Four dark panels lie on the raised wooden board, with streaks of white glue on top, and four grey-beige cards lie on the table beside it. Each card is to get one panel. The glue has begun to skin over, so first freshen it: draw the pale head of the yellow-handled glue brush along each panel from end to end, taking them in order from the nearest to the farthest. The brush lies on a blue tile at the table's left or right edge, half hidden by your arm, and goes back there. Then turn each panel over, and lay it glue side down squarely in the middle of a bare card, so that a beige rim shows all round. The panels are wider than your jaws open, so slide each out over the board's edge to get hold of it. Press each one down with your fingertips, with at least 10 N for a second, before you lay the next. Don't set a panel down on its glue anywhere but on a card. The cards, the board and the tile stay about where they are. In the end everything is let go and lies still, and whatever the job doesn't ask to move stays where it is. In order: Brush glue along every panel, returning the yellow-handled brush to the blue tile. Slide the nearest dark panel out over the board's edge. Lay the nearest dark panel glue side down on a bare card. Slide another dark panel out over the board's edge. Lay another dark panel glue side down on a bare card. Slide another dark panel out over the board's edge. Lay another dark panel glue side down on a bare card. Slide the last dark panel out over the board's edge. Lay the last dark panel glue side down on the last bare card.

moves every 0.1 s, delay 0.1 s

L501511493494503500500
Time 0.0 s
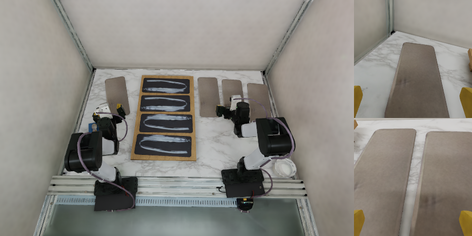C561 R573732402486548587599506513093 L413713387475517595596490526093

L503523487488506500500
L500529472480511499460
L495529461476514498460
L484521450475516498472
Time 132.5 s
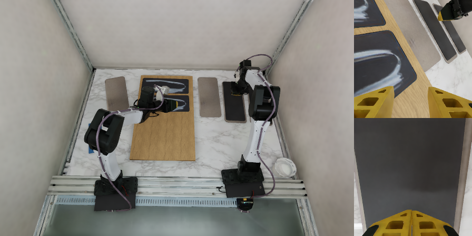C561 R590740425499598521600502497000 L497716396580541543559437450032

R497534472486500499500 L431501494478495475500
R497530477487500499500 L432504494478495475500
R497530480488500499500 L432505495478495475500
R498529484489500499500 L434506497480496475500
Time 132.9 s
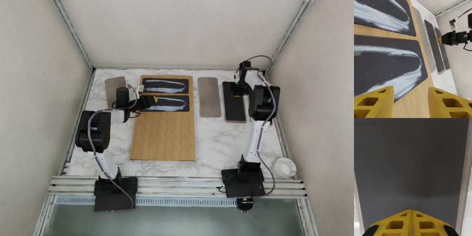C561 R590741424499598520600502497000 L470715401581531550549417472032

R498529488490500499500 L437510498480496476500
R498528492491501499500 L445520498482498479500
R499526496493501499500 L452523499486500482500
R499524497493500499500 L463526499491502486500
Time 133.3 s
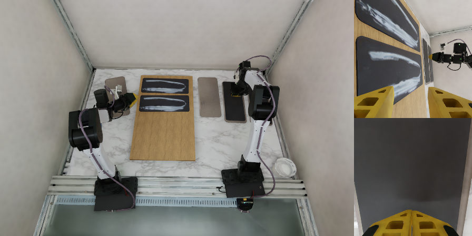C561 R590742426499598520600502497000 L446716404579523557534406491032

R499523498493500499500 L471530497493502489500
R498525497493500499500 L484533495494503491500
R498526495493501499500 L493534494494503492500
R498527491492501499500 L504533493495503494500
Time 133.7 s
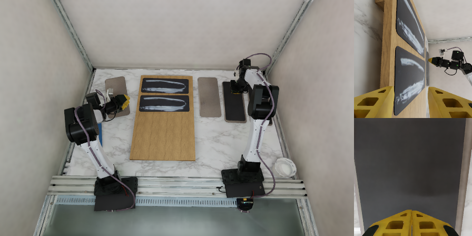C561 R590741430499597524600502497000 L435723406578521559527404498032

R498527491491501499500 L510532492495503495500
R498527488490500499500 L513531491496503496500
R498527485489500499500 L514533488495503496500
R497525479487500499500 L515530489495503496500
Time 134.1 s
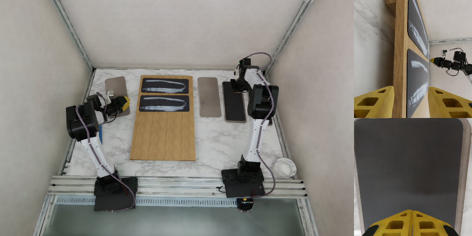C561 R591741432499597526600502497000 L435728407578519559526404497032

R497523476486501500500 L514524491496503497500
R497517473485501500500 L509515494497502498500
R497512470484501500500 L506510494498502498500
R497508469485500499500 L505512493496502498500
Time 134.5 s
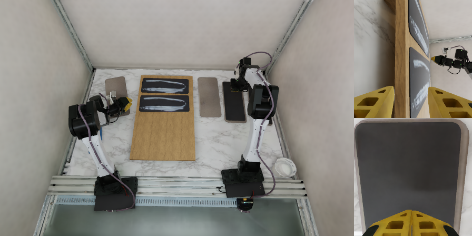C561 R591740432499596526600502497000 L437729407579518559526404495032

R497504469486500499500 L505513493496502498500
R497505471487500499500 L505514492496502497500
R497502475489501499500 L505514492495502497500
R498502478491501499500 L505514492495502497500
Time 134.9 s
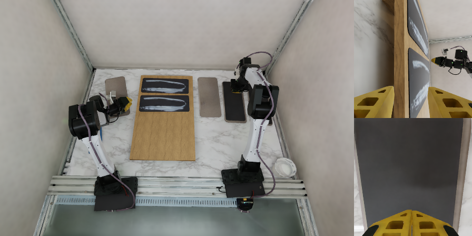C561 R590739429499597522600502497000 L437729407579518559526404494032

R498501479491500499500 L506515492495502497500
R498502480491500499500 L505515492495502498500
R498502480491500499500 L505514492495502498500
R498502480492501499500 L504510493496502498500
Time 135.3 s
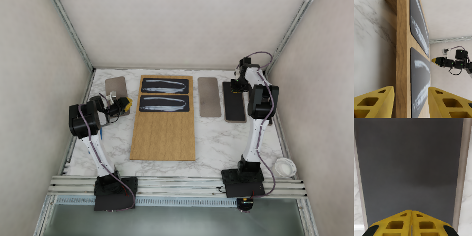C561 R590739429499598522600502497000 L437730407579518559526404495032

R498503480491501499500 L504506494498502498500
R498503481492500499500 L503503495
R498504484493500499500 L502501497
R499503488495501500500 L501498499
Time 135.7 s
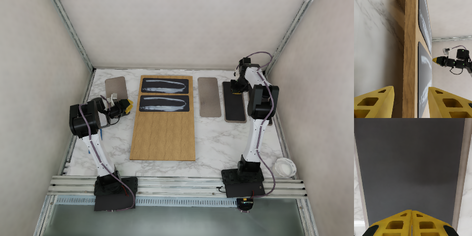C561 R590739427500598518600501497000 L438733405580519558525403498032

R500503492497501500500
R500502495
R500503497
R500504497
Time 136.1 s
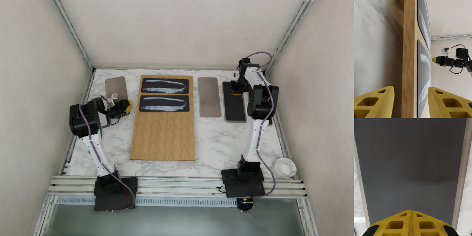C561 R590738425500599516600501497000 L438732405580518557524403498032

R500504497
R500504498
hold
hold
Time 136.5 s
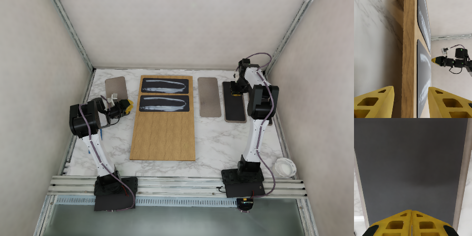C561 R590739424500599515600501496000 L438732405580518557524403498032

hold
R500506501
R500511501499500500500
R500517500
R500522501498500500500
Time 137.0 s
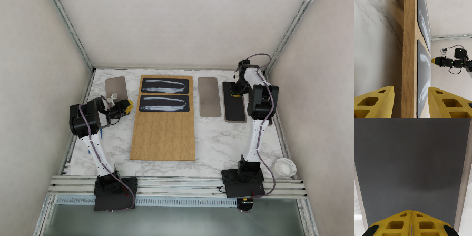C561 R590740423500599513600501496000 L438732405580518557524403498032

R500529498497500500500
R500532499497500500500
R500535497496500500500
R499536497495500501500
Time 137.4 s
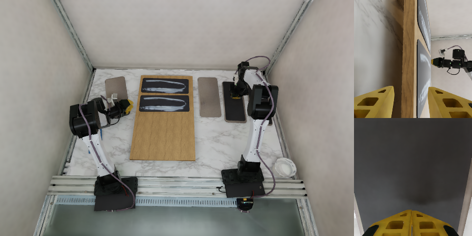C561 R590743421500599511600501496000 L438732405580518557524403498032

R500533501496500501500
R500531503
R500527509499500500500
R500524514501500500500
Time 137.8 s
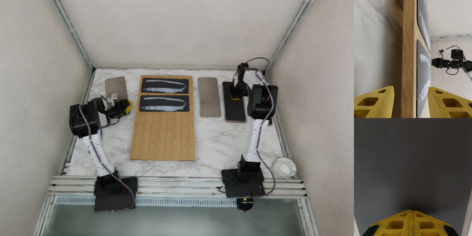C561 R590745420500600510600501496000 L438732405580518557524403497032

R500524518
R501523522503500500500
R501523524503500500500
R501522522503500500500
R501522521
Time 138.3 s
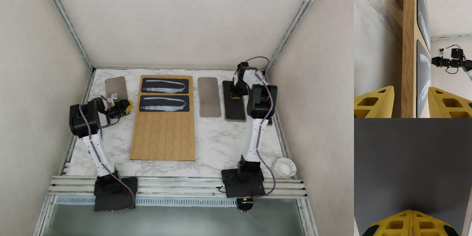C561 R590745423500599512600501496000 L438732405580518557524403497032

R501522517
R500519513
R500517510
R500508509
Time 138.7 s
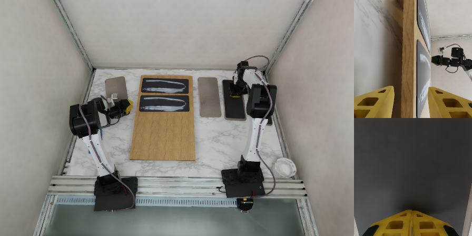C561 R590745425500599514600501496000 L438732405580518557524403497032

R500500508
R500491507502500500500
R500484506
R500484501
R500481500
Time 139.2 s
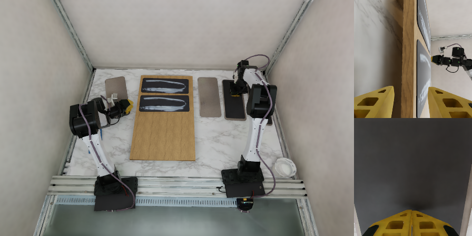C561 R590744426500599515600501496000 L438732405580518557524403497032

R500483502501500500500
R500488502
R500492503
R500494504
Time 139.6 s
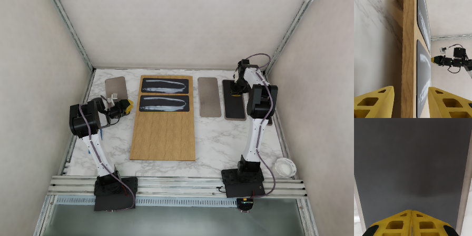C561 R590741425500599514600501496000 L438732405580518557524403497032

R500493504
R500493504
R500493504
R500494504
R500493505
R500494505
R500496504
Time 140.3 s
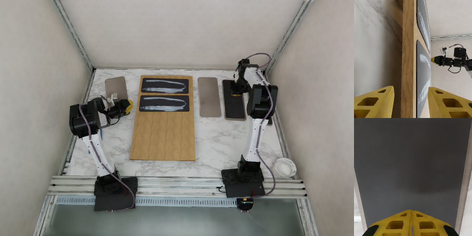C561 R590740425500599514600501496000 L438732405580518557524403497032

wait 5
R500506500
R500512500
R500520499498499500500
R500528497497499500500
R499537493495499501500
R499545489493499501500
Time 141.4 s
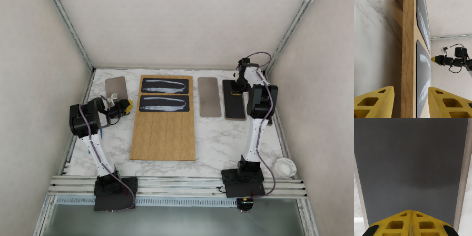C561 R590740426500599515600501496000 L438732405580518557524403497032

R499551481489499501500
R498554475486499501500
R498560464481499501500
R497563454477499502500
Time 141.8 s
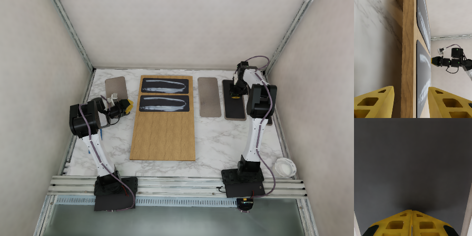C561 R590745423500599510600501496000 L438732405580518557524403497032

R497571445473499502500
R496581435468499502500
R496585430466499502500
R496589426464499502500
R495589427464499502500
R495589427464499502500
R496589426464500502500
R496588427464499502500
R496589427464499502500
R495589427464499502500
R496587428465500502500
R496585430466500502500
R496579438469499502500
R497573445473499502500
R497558461480499502500
R498543476488499501500
R497525488494500501500
R497505500500500501500
R492486504503500503500
R486467508507501504500
R474452508512501505540
R464442506516501507540
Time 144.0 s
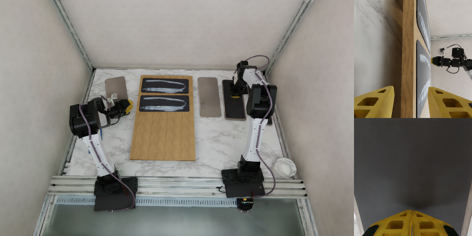C561 R589742424500599513600501495007 L438732405580518557524403497032

R450448500518502508526
R440465494517502509500
R431489489515503509500
R426500491515503509500
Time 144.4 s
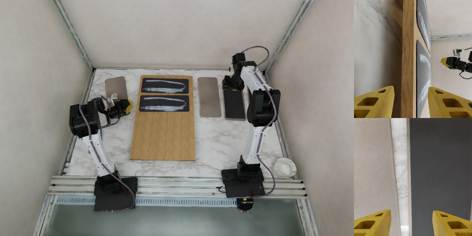C561 R574723422496595530600505496040 L438732405580518557524403497032

R423504492516504509500
R423500495518505509500
R424497496520505509500
R425495497521505510500
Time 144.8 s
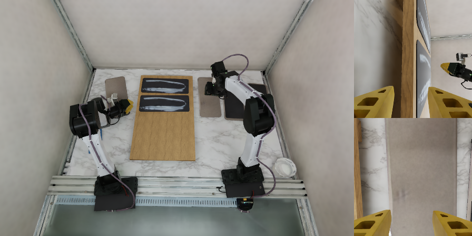C561 R547724414489592539599512499040 L438732405580518557524403497032

R431501497520505509500
R436506498519505509500
R453517500515504507500
R466526501512504505500
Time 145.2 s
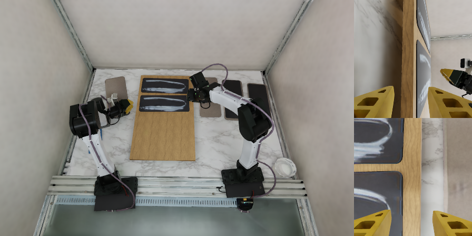C561 R523725408483584551598518503040 L438732405580518557524403497032

R483525504508503503500
R494523505505503502500
R500518505503502501500
R502515503
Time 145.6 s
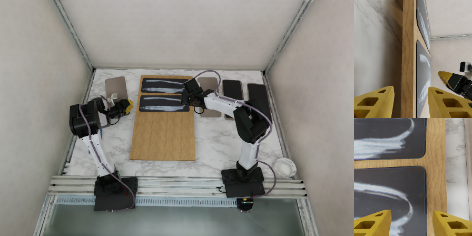C561 R517727406480580556598522503040 L438732405580518557524403497032

R502514503
R501513503
R501512504
R501512504
R501513504
R501512504
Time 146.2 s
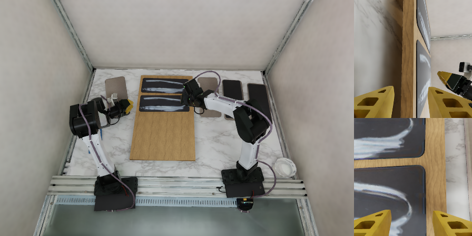C561 R517728406480580556598522503040 L438732405580518557524403497032

R501511504
R500508504
R499507504
R500506502
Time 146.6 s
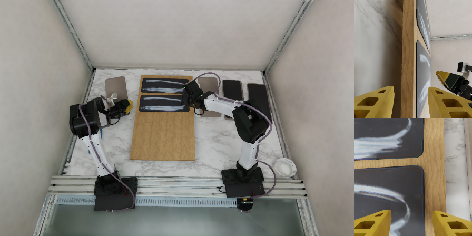C561 R517729407480579558598522503040 L438732405580518557524403497032

R501504501
hold
hold
hold
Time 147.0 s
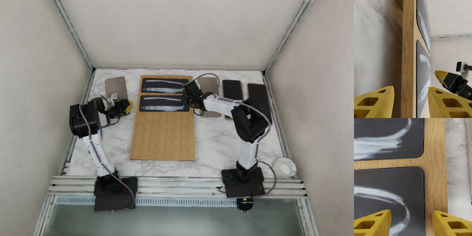C561 R517731407480579558598522503040 L438732405580518557524403497032

R500501499
R499501499
R499504498500500501500
R500507497
R501512495
R501514495
R501515495
R502517493
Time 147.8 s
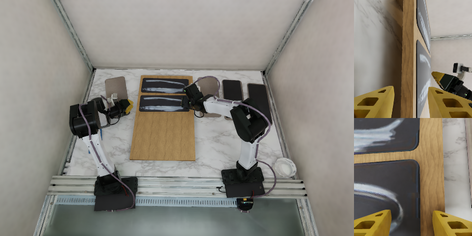C561 R518734406480578559597522503040 L438732405580518557524403497032

R503519490498501500500
R505522487495501498500
R502521485493501497500
R499520485492501496500
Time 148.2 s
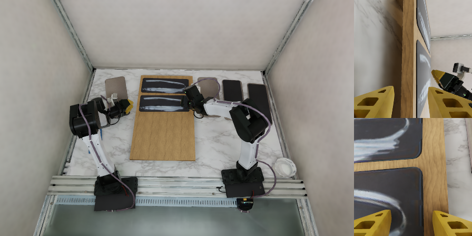C561 R517734408479574564597525503040 L438732405580518557524403497032

R494520485491500496500
R490519485491499496500
R485519485490499496500
R483518485490498497500
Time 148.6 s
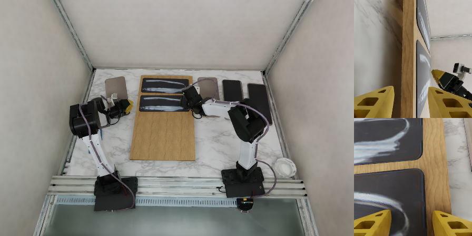C561 R516734408482573565597523501040 L438732405580518557524403497032

R482518484489498497500
R482517484489497498500
R481517484489497498500
R480516483490497498500
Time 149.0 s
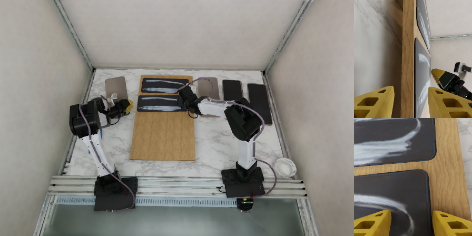C561 R511734409484574565598522500040 L438732405580518557524403497032

R479516483490497498500
R478515483490497499500
R479515484490496499500
R480515484490496499500
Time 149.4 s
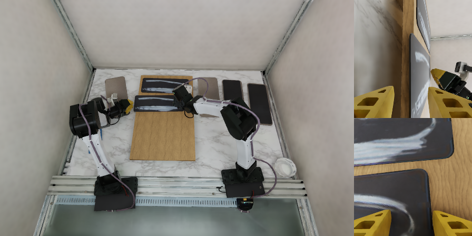C561 R506734409484574565598521499040 L438732405580518557524403497032

R484510485490496499500
R486506486491496500500
R492496487492495501500
R496485490493494502500
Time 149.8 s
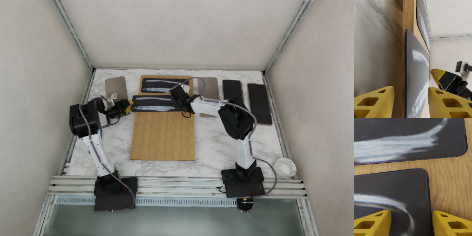C561 R504734409484575564598521500040 L438732405580518557524403497032

R500477492493494502500
R504470494494495502500
R506470495495495502500
R507469498497496502500
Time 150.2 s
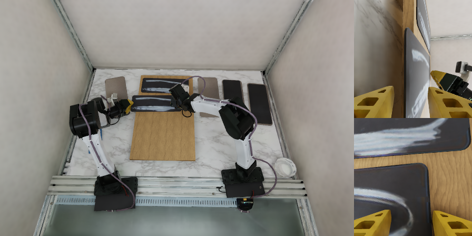C561 R504734407483578560598521501040 L438732405580518557524403497032

R503473501499497502500
R499477501500497502500
R497477501500497503500
R496477501500497503500
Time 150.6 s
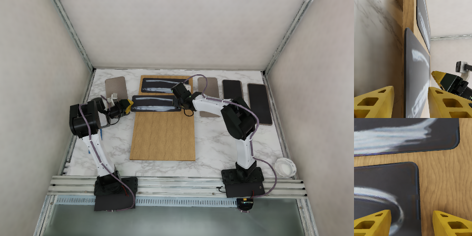C561 R506733407484580558598519500040 L438732405580518557524403497032

R496477501501497503500
R496477502501497503500
R496477502501497503500
R496477502501497503500
R497478501501498503500
R499482501
R500489500
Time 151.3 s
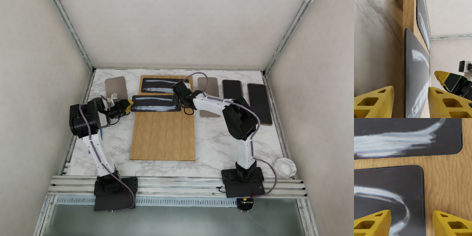C561 R505730407481580558598521502040 L438732405580518557524403497032

R500497500
R500502499
R500503499
R500502500
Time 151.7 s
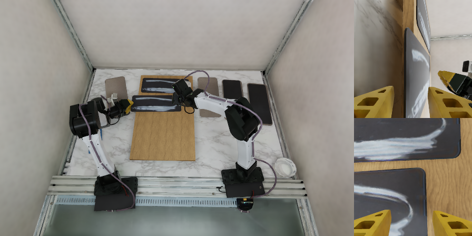C561 R505727407480579558597522503040 L438732405580518557524403497032

R499502501
R499502501
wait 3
R500502501
R500502500
R500502500
R500502500 L501500500
R500502500 L502500500
R500502500 L503500500
L504500499
R500502500 L504500499
L504501499
L503501498
L503501498
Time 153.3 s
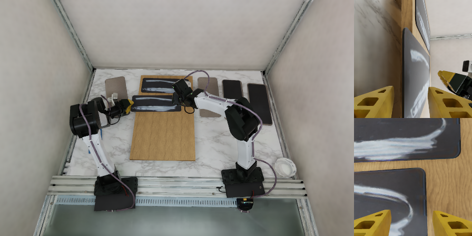C561 R505727407480579558597522503040 L439732405580518557524403497032

L503502498
L503502498
L502502498
L502502497
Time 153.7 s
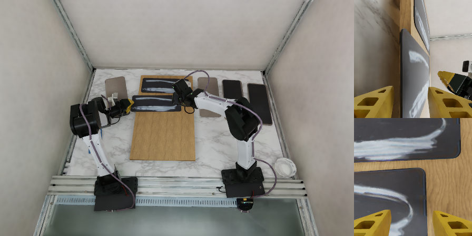C561 R505727407480579558597522503040 L439732406580518557524403496032

L501502497
L501501498
hold
hold
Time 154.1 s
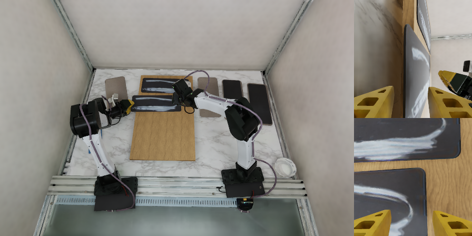C561 R505727407480579558597522503040 L440732405580518557524403498032

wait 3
R499503501499498502500
R499504501498495505500
R504500506495492511492 L500498500499500500469
R510496510493488517492 L500496500499500500469
R517492515491486523495 L501492500498500500488
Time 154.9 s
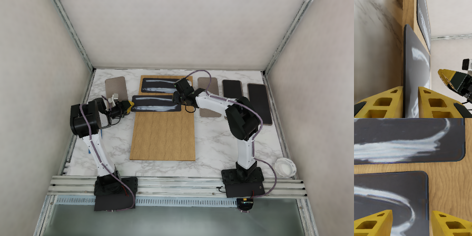C561 R506728409474579555596528504035 L440732405580518557523403498009

R519485518491483529500 L501490500
R516484517490481533500 L501482501
R513487515490479536500 L501476502497500501500
R510493509489478537500 L502466502497499501497
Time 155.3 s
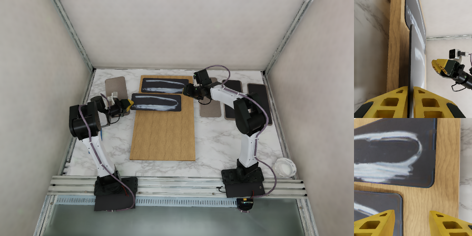C561 R517727418452575545585552504033 L440727405580517557523403498003

R509497507488478538500 L503459502497499502498
R509493506487479539500 L502450503500499504499
R511485507488480541500 L499444503502499505499
R513481509490482540500 L493435502510498510499
